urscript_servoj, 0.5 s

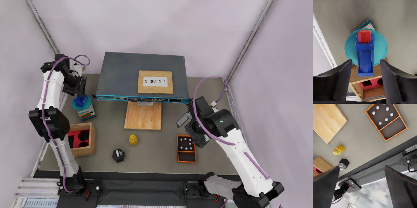R joints 32 67 86 -86 11 74, 187 -193 278, 41 4 -91, -63 -70 -32, 88. L joints 10 122 128 -75 6 18, 447 378 190, 34 -6 -94, -15 -99 1, 56. Camera -140 -46 964, 57 -1 -82, 2 -100 3
servoj([0.5513, 1.1660, 1.5006, -1.5050, 0.1993, 1.2899]) # right
rq_move(0) # right
servoj([0.1683, 2.1326, 2.2259, -1.3163, 0.1132, 0.3057]) # left
rq_move(93) # left

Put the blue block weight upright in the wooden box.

rq_move(1) # right
servoj([0.1698, 2.1367, 2.2300, -1.3283, 0.1106, 0.3006]) # left
rq_move(92) # left
